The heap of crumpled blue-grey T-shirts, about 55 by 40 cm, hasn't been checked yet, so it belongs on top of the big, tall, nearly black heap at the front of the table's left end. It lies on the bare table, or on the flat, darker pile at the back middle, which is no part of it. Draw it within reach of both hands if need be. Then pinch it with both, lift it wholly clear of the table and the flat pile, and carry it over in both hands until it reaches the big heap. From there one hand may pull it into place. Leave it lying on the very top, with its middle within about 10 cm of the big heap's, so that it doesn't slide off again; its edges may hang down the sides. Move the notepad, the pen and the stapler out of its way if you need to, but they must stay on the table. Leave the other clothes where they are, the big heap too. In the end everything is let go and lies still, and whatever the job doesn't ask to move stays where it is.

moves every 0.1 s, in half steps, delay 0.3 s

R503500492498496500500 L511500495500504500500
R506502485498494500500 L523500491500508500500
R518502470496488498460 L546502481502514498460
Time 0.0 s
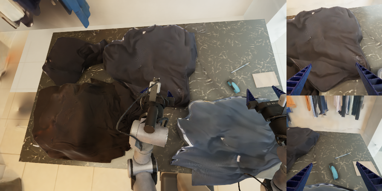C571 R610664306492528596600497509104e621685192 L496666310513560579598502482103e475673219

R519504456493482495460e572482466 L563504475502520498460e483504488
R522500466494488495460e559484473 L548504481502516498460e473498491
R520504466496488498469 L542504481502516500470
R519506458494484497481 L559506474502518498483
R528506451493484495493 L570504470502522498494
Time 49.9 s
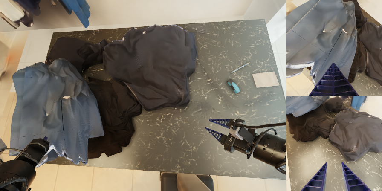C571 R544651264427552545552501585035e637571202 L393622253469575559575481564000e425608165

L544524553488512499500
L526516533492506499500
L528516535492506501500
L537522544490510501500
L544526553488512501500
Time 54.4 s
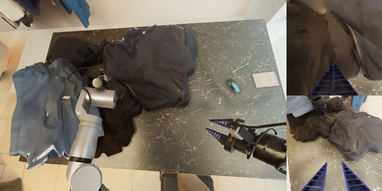C571 R544651264427552545552501585035e637571202 L435684308489593535595500530000e444606222

L498516500
L500514500
L500512500
L500514500
L500516498
L500514498
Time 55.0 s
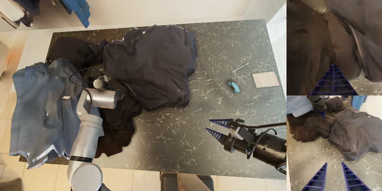C571 R544651264427552545552501585035e637571202 L435687308489593535595500530000e444607222

L502514498
L502514500
L502516500
L500514500
L498514498
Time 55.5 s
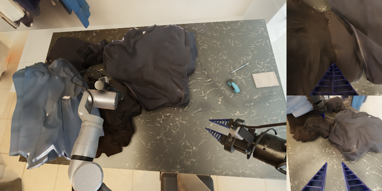C571 R544651264427552545552501585035e637571202 L435690308489593535595500531000e444608222

L500514500
L500514498
L500514500
L500514500
L500514500
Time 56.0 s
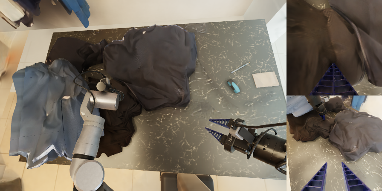C571 R544651264427552545552501585035e637571202 L435693308489593535595500530000e444610222

L498514500
L498514498
L500514498
L502514498
L502516500
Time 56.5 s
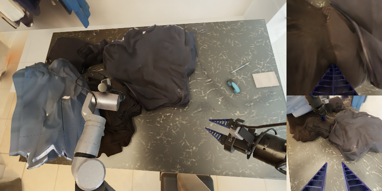C571 R544651264427552545552501585035e637571202 L435696308489593535595500530000e444611223

L502514500
L500514500
L498514500
L498514498
L500500500
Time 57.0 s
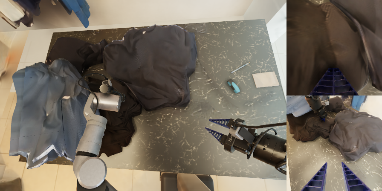C571 R544651264427552545552501585035e637571202 L435699308489593535595500530000e444612223

L500500500
L500498500
hold
hold
L500506498
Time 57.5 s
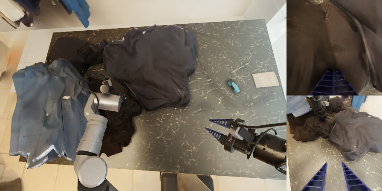C571 R544651264427552545552501585035e637571202 L435700308489593535595500531000e444613224

L500516496
L498526496
L499532494
L499532490
L497544488e498514502
L498538484
L499544474494502501500e496510498
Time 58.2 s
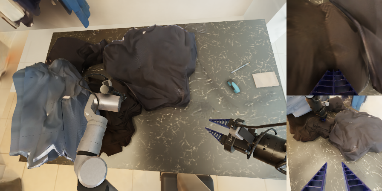C571 R544651264427552545552501585035e637571202 L435700309489593536595499531000e444613224

L501538472
L502548466492502501500e493508495
L502542462492502501500
L507538457490500501500
L510536451488502501500
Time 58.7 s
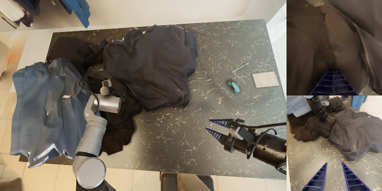C571 R544651264427552545552501585035e637571202 L435700310489591539595498531000e443613223

L508536449486502500500
L504538448488500503500
L501536452490500503500
L501536452488500503500
L499536454488500503500
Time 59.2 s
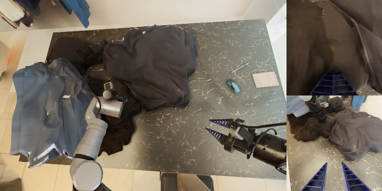C571 R544651264427552545552501585035e637571202 L438702307490591541595497530000e441612221

L499536454488500501500
L497536455490498501500
L483526468494496503500
L485528468492498503500
L488530466492498503500
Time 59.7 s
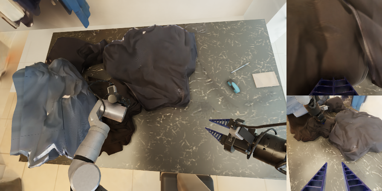C571 R544651264427552545552501585035e637571202 L441705303491592539596497529000e440611219

L490532467492498503500
L490530467492500503500
L487530468490498503500
L485530470490498503500
L485530472492498503500
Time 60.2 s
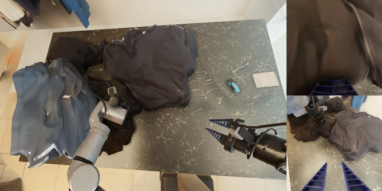C571 R544651264427552545552501585035e637571202 L441706302491591540595497530000e439611218

L500500500500500500500
hold
hold
L498500496
L498498496
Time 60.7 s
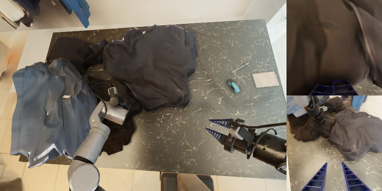C571 R544651264427552545552501585035e637571202 L442706302491591539595497530000e440611218

L498498496
L496500496
L496500498
L496500498
L496502498
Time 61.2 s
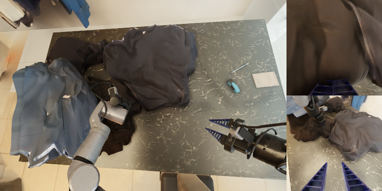C571 R544651264427552545552501585035e637571202 L442706302491592539595497529000e440610218

L496502498
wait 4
L498490500
L500480502
L500456514502498500500
L505440529506500501500
L508432557514500504500
L504440571515498506500
L504464573515498506500
L501486564514500504500
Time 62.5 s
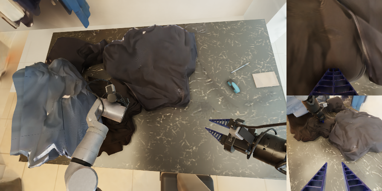C571 R544651264427552545552501585035e637571202 L440698304488591540595499531000e440608218

L502498553512500503500
L502498534508498501500
L505504529
L503508527
L507506525
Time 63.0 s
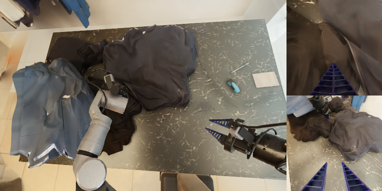C571 R544651264427552545552501585035e637571202 L438692318483586548595501532000e445610224

L508504521
L508504519504500498500
L508502517
L508502517
L508504517
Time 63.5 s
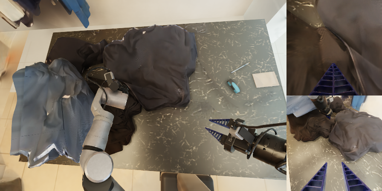C571 R544651264427552545552501585035e637571202 L437695322482585549594501533000e448613227

L508506515
L509502511
L511498509
L511496507
L511498507
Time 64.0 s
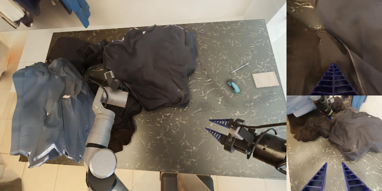C571 R544651264427552545552501585035e637571202 L437696324482585549594501533000e450615229

L511498507
L511496507
L509498505
L506498503
L504498502
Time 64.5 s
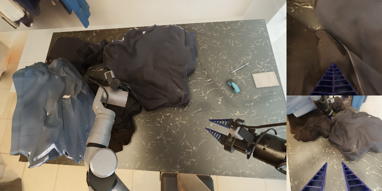C571 R544651264427552545552501585035e637571202 L437696325482585550594500533000e450615229

hold
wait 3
L500504500
L500510500
L500516498
L498518496
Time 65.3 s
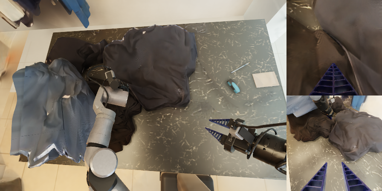C571 R544651264427552545552501585035e637571202 L438696325483585550595500533000e451615230

L496516496
L494518497
L494518497
L496516496
L496516496
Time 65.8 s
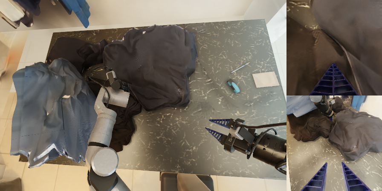C571 R544651264427552545552501585035e637571202 L439698326483585551595499532000e451617230

L496518496
L496520496
L496516498
L494518495
L500500500500500500500
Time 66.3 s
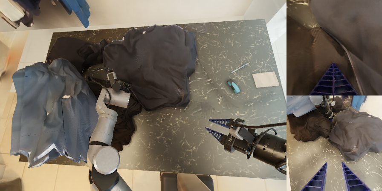C571 R544651264427552545552501585035e637571202 L439702326483585551595499532000e451618230

L500500500
hold
hold
hold
hold
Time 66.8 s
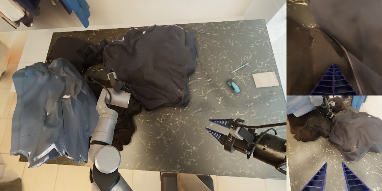C571 R544651264427552545552501585035e637571202 L439702326483584551595499532000e452619231

L501504490
L504504484
L504504486
L504506486
L506506483
L504504486
L503502488
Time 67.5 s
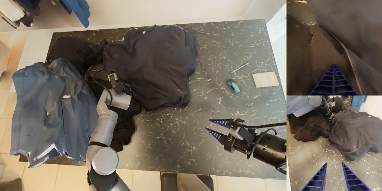C571 R544651264427552545552501585035e637571202 L440703325483584551595499533000e450617230

L503502488
L506502487
L507502489
L505502489
L505502489
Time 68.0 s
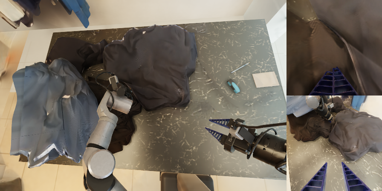C571 R544651264427552545552501585035e637571202 L441704321483585551594499533000e448616228

L503500492
L502498498
L500498500
hold
hold
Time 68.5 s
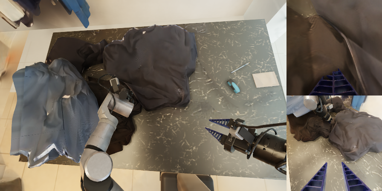C571 R544651264427552545552501585035e637571202 L442704319483585551595499533000e447614226

L500488498
L500476498502498500500
L499446494502496502500
L499426490502494502500
L499400492504492500500
L499390490504492502500
L495384491506492503500
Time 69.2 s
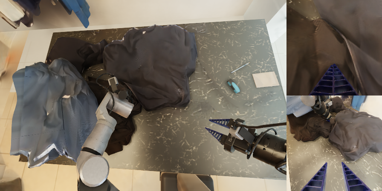C571 R544651264427552545552501585035e637571202 L441697317481584551594500535000e445610224

L491388487506492503500
L474394481506490503500
L464398480508488503500
L449404474508486503500
L445406474508486503500
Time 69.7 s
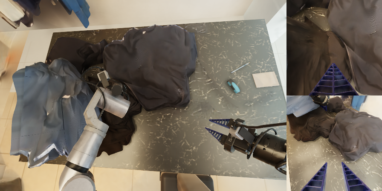C571 R544651264427552545552501585035e637571202 L438669314475582552590501543000e442600216

L439408471506486505500
L437406471507486505500
L429420470508484503500
L423436467508484503500
L425462469506486503500
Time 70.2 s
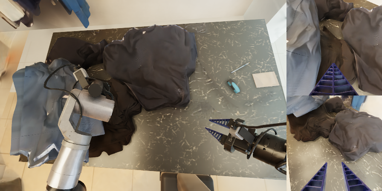C571 R544651264427552545552501585035e637571202 L424646306465578552584502553000e438595208

L431480472506488503500
L433488472504490502500
L460492483502494502500
L457494485504494502500
L444496480504492502500
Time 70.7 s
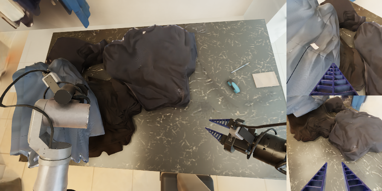C571 R544651264427552545552501585035e637571202 L406634299457574551577501563000e435594201

L429498470504490502500
L454502481502494500500
L452504480502492500500
L440502477502492502500
L427504470502490502500
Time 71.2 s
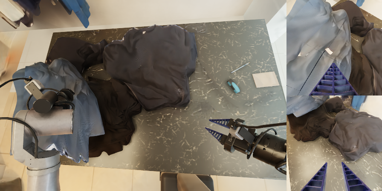C571 R544651264427552545552501585035e637571202 L393633294452572551573500568000e432596197

L436512475502490502500
L446520480502492502500
L456522483
L471516487
L481516490
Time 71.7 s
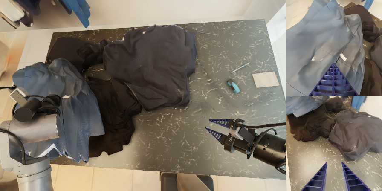C571 R544651264427552545552501585035e637571202 L379634289448570550569500573000e431597194

L485520494
L483522492
L487518494
L489514495500498500500
L491512495
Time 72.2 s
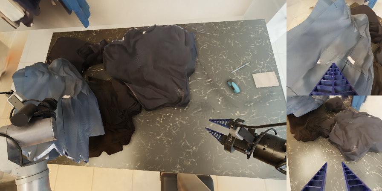C571 R544651264427552545552501585035e637571202 L373638286447569549568500573000e430598193

L491512495
L492514497
L493514495
L493508495
L496504498
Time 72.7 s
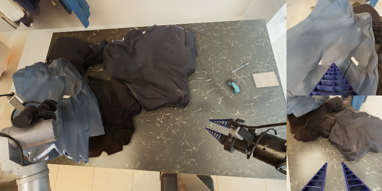C571 R544651264427552545552501585035e637571202 L370641286447569549568500574000e429599192

hold
hold
hold
hold
hold
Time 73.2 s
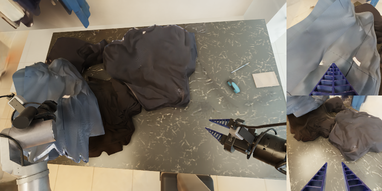C571 R544651264427552545552501585035e637571202 L369642285447569549568500574000e429599192

L500506500
L500512500
L502514498
L500512498
L500512498
L500514498
L500514500
L498512500
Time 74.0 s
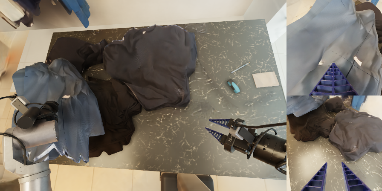C571 R544651264427552545552501585035e637571202 L369644285447569549568500574000e429599192

L500514498
L502514500
L500514498
L500512498
L500514498
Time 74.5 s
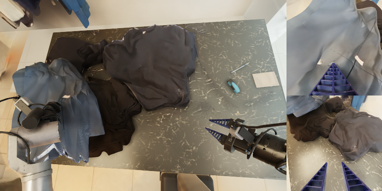C571 R544651264427552545552501585035e637571202 L369648285447569549568500574000e429600191

L500514500
L500514498
L500512498
L500512498
L500516498
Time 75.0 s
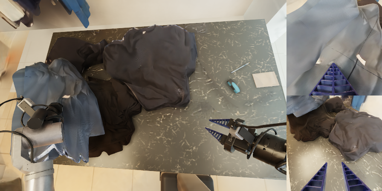C571 R544651264427552545552501585035e637571202 L369651285447569549567500574000e429600191

L500500500
L500500500500500500500
hold
hold
hold
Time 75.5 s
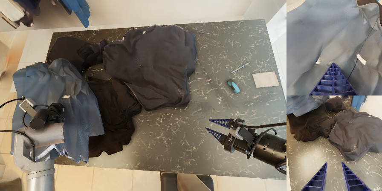C571 R544651264427552545552501585035e637571202 L369652286447569549568500574000e428600191

hold
L502510496
L504518496
L505520494
L505524493
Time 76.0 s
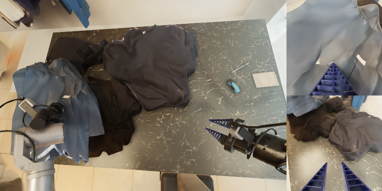C571 R544651264427552545552501585035e637571202 L369652286446568550567499574000e428600191

L507528491
L507530491
L510530487
L512532483
L512532483494500497500
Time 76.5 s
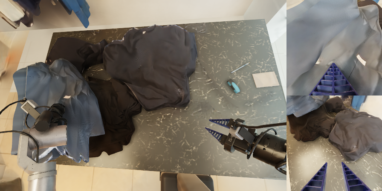C571 R544651264427552545552501585035e637571202 L369654286446567551567498574000e428601189

L515530478492500497500
L517530472492500497500
L520530468492498497500
L518530468491498495500
L514530469491498495500
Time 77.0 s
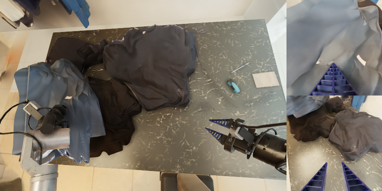C571 R544651264427552545552501585035e637571202 L371655285446565553568498573000e427601187

L512530469491496495500
L512530467490496497500
L510530465490498497500
L506530468490498497500
L501530472488496497500
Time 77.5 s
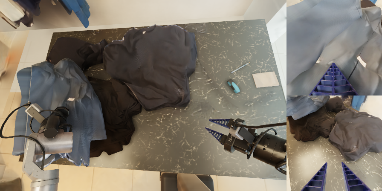C571 R544651264427552545552501585035e637571202 L374655283446565554569497573000e427601183

L501530474488494497500
L499530474490494497500
L499530476490496497500
L499530476490496497500
L499530476491496495500
